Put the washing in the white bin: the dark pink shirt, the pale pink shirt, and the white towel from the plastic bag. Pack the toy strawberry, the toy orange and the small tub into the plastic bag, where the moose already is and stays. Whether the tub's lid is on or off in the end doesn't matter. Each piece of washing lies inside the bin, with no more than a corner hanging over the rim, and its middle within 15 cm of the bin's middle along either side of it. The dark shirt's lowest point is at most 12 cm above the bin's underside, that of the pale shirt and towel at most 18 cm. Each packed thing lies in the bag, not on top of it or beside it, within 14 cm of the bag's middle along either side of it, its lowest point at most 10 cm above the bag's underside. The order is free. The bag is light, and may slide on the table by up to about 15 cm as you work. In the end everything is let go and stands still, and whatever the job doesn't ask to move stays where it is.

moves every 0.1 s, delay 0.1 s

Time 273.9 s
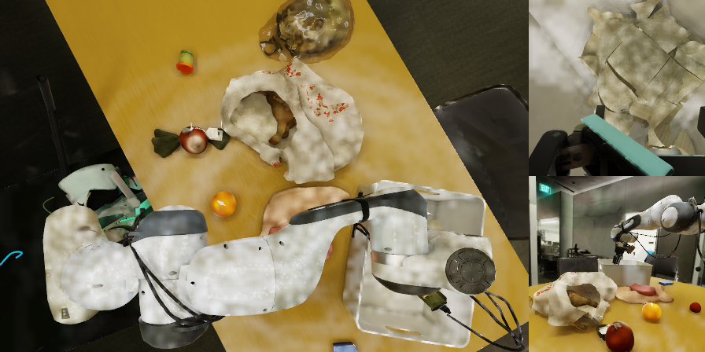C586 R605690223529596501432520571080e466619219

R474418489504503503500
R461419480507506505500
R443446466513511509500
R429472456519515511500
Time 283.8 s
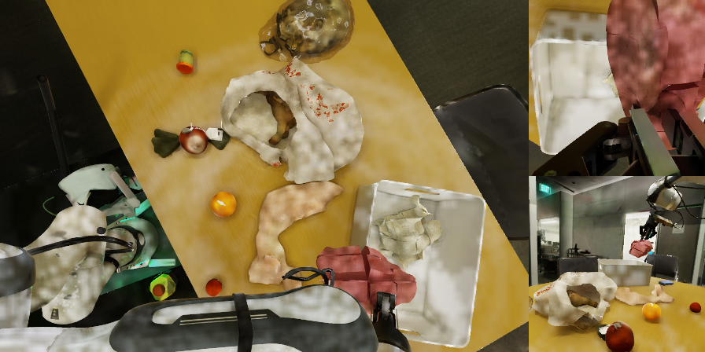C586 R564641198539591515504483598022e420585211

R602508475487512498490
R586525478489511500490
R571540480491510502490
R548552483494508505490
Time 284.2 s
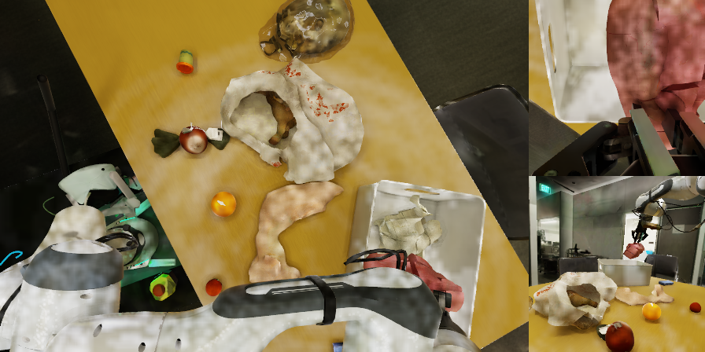C586 R588646193541591502511493599022e442595209

R532557485496506506490
R519556487497505506490
R512555488498505506490
R509555489498504506490
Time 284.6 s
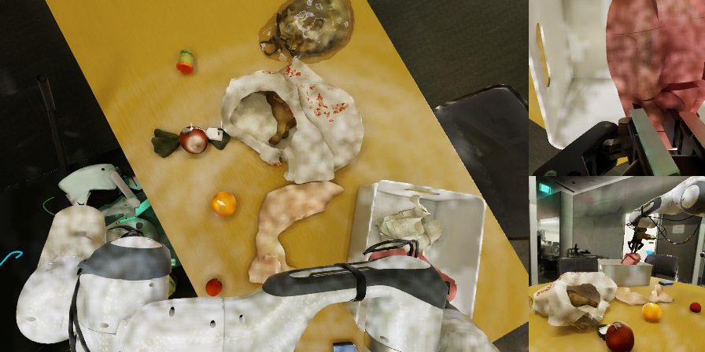C586 R596668192534594499514496599022e455605209

R507556490498504506490
R506557490498504506490
R505558491498504506490
R505547491498504505490
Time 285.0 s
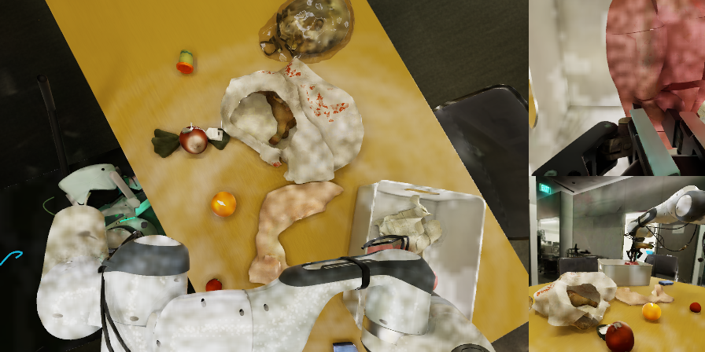C586 R596686191528596499514497599022e460610209

R504537491498504504490
R505519491498504503540
R505506491498504501540
R504501492498504501540
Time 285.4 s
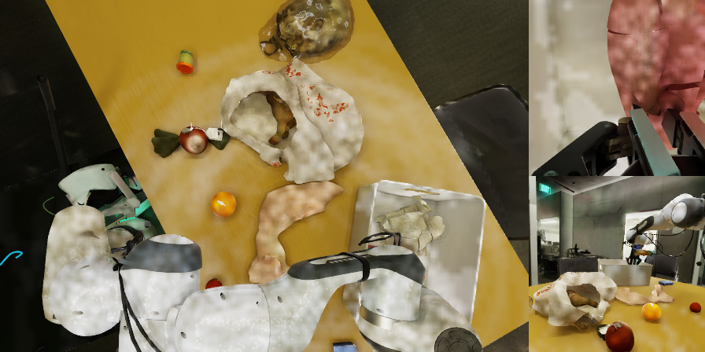C586 R596695191525597499515497599027e463614208

R504499492498504501540
R504499492498504501538
R504499492498504501528
R504499493498503501519
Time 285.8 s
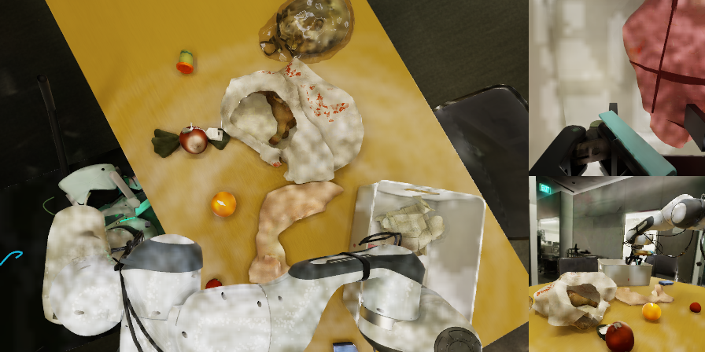C586 R597695191525597499516497599065e463615208

R502500495499502501509
R501500497
hold
hold
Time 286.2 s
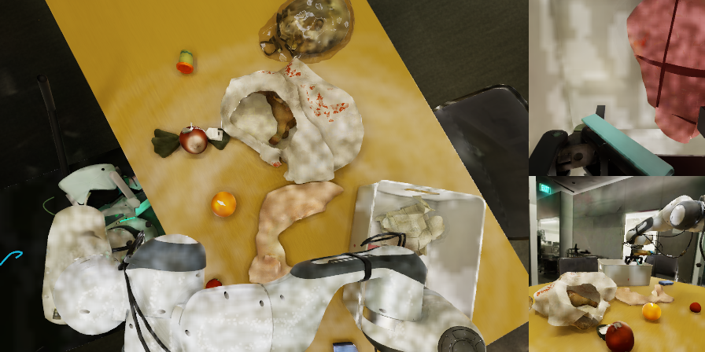C586 R598695189525597497518499598080e464616208

hold
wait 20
R497486500
R496472500
R492449502500498501500
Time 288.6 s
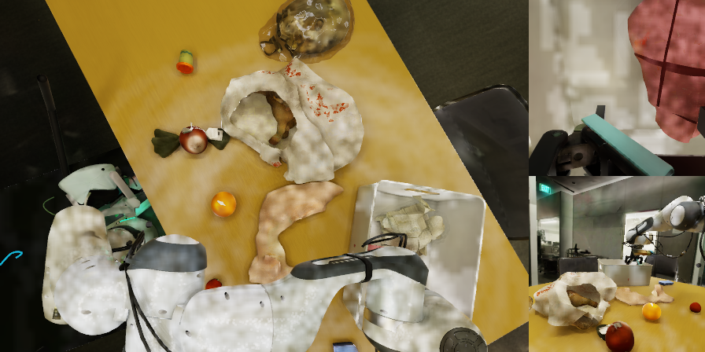C586 R598694189524597497518498598080e464616208

R488431503500497501500
R471430510498488502500
R454437516497480503500
R437462523496472505500
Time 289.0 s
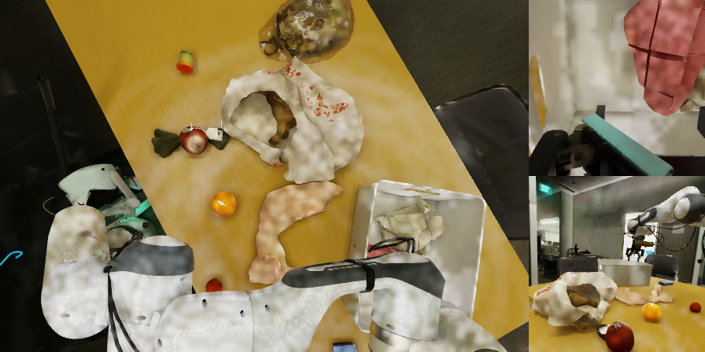C586 R594677191524597498512499599080e459609208

R423485527496467506500
R415501528496465506500
R411508527496464506500
R412508526495463505500
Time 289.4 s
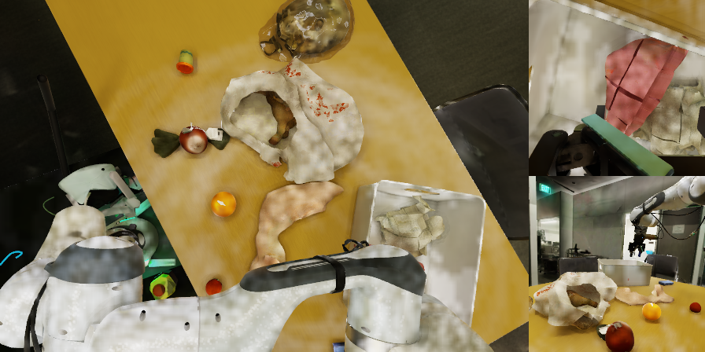C586 R572670201516599503475501597080e442595211

R413507525495463503500
R415505524495463502505
R416505524496463502505
R418504523496463502505
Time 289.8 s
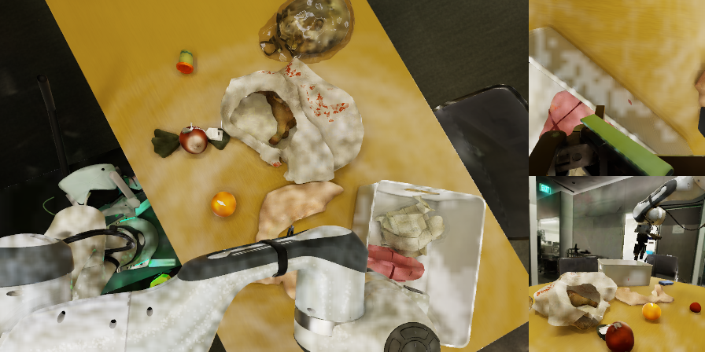C586 R548673210508600504440501580085e424586213

R419503523496464501500
R420503524496464501500
R421503525496463502500
R428508522496466502500
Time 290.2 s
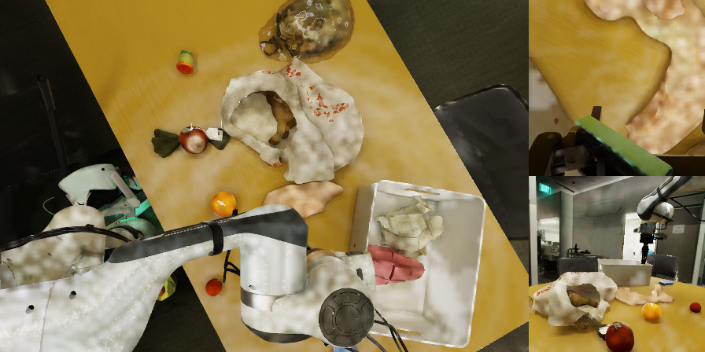C586 R527674218502600503417500556085e409582215

R435514520497470502500
R456518512498480500500
R475520505499488499500
R493513500500494497500
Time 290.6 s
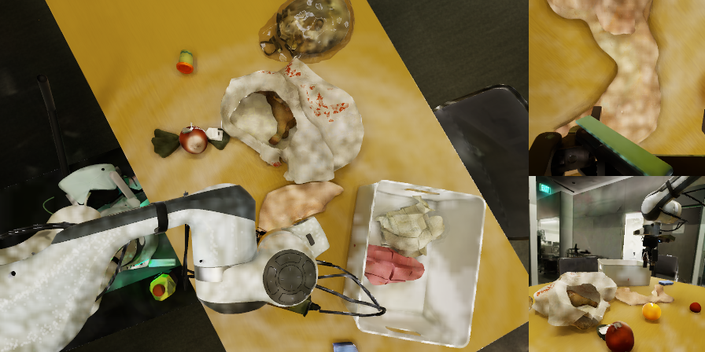C586 R507680225497600499404497529085e394581216

R504506498501497497500
R509500499501499496500
R511496499501500496500
R512494499501500496500
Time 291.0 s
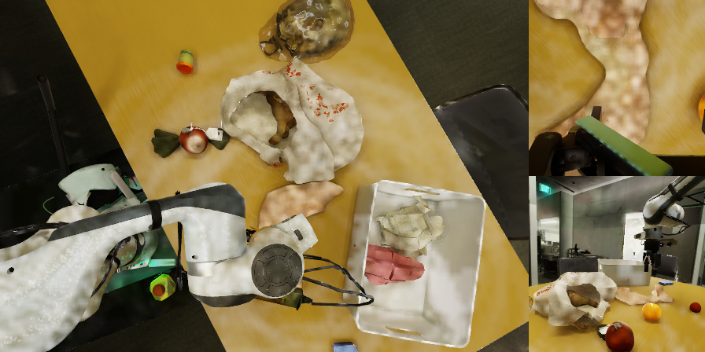C586 R505683225497600499404497527085e392581216

R511494499501500496500
R509495499501500497500
R507496499
R504497499
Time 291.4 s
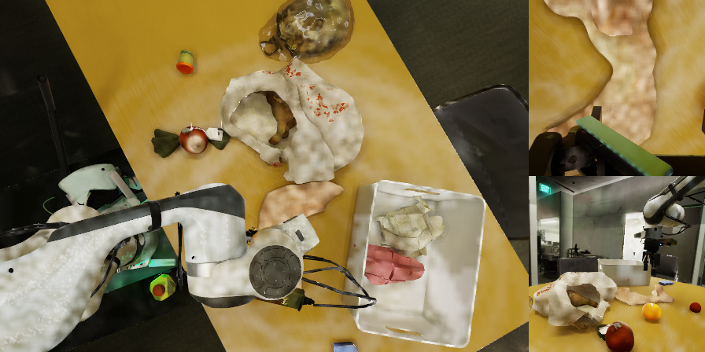C586 R507683224500600499404500527085e392581216

R503498500
R502499501
hold
hold
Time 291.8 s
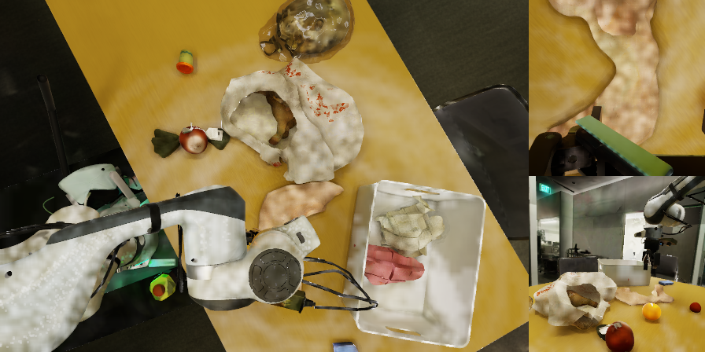C586 R507682224501600500404501527085e393581215

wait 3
R500514499
R500528499
R501551498500501501500
R500569498
R499578498
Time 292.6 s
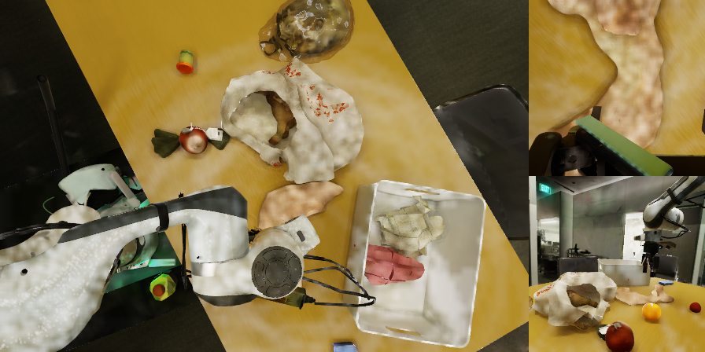C586 R508688224500600500404500527085e396581215

R498579498
R498566499
R499554500
R499539500
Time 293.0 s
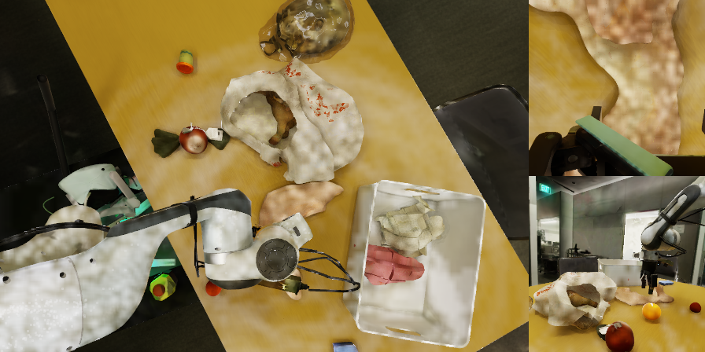C586 R508712224499600500403499526085e408582216

R499530500
R498518500
R498510500500503499500
R497505500500503499460
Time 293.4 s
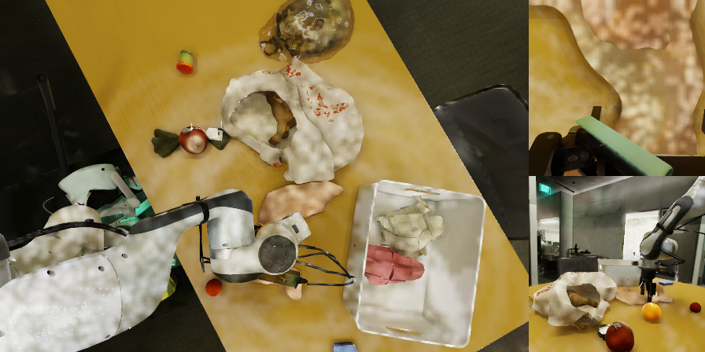C586 R508719224499600500403499526085e414583216

R497502500500503499460
R497502500500503499460
R495503500500503500460
R493507499500503501460
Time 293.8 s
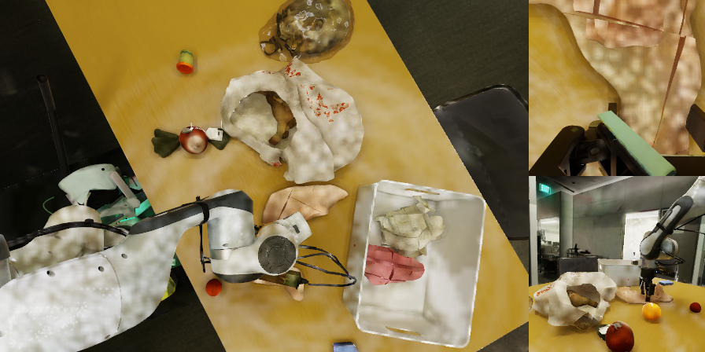C586 R510717224500600500403500526059e414583216

R492509499500503501460
R491510499500503501460
R490511499500503502460
R490511499500503502460
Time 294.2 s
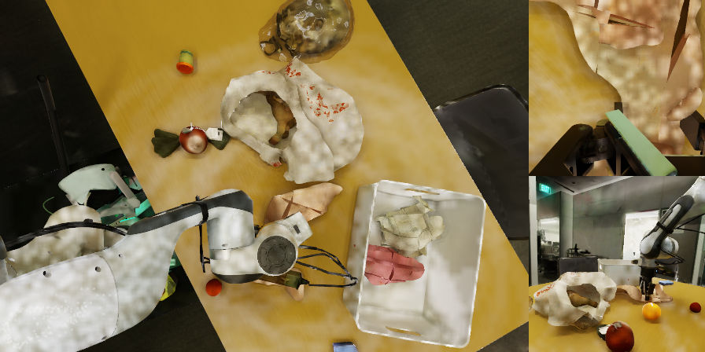C586 R510717224501600500403501526052e413583216

R490512499500503502490
R490512499500503502490
R489513499500503502490
R489513499500503502490
